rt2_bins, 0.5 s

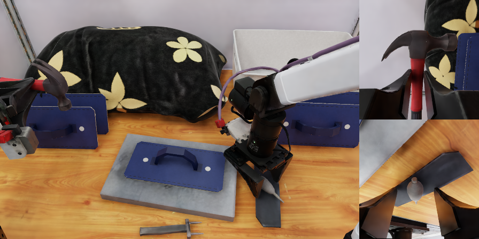R 218 -198 20, 1 1 -100, 62 -78 0, 65. L 283 298 238, 75 -66 -1, -2 -1 -100, 22. Camera -155 -23 549, 75 4 -67, 3 -100 -2

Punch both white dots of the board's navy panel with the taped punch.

0 128 127 127 128 128 128 223 128 128 128 128 128 128 255
